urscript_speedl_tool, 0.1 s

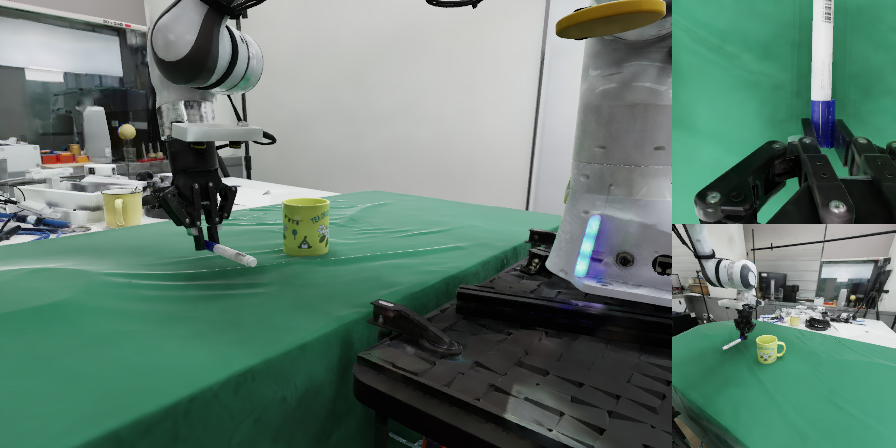R -207 188 723, 16 97 -16, -68 -1 -73, 17. Camera 236, 0 21 98, 100 -1 0

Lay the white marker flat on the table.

speedl(in_tool([-0.006, 0.016, 0.030, -0.02, 0.04, -0.06]), a=5)
rq_move(255)
